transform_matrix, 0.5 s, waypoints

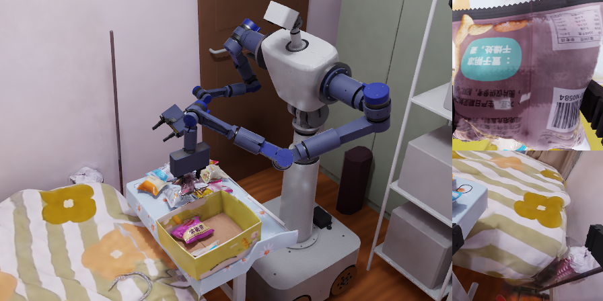R 444 -437 125, 93 -1 -37, 11 -96 28, 82. L 566 49 210, 1 -9 -100, -100 0 -1, 63. Camera 1245 1294 1315, -46 -68 -56, -83 56 0
right matrix: 0.358 0.105 0.928 0.444 0.296 -0.955 -0.006 -0.437 0.886 0.277 -0.373 0.125; gripper: 0.082
left matrix: -0.002 -1.000 0.012 0.566 -0.996 0.001 -0.095 0.049 0.095 -0.012 -0.995 0.210; gripper: 0.063

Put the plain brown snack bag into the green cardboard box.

right matrix: 0.359 0.105 0.927 0.444 0.295 -0.956 -0.006 -0.437 0.885 0.276 -0.374 0.125
left matrix: 0.024 -1.000 0.002 0.531 -0.996 -0.024 -0.091 0.246 0.091 0.000 -0.996 0.151; gripper: 0.060
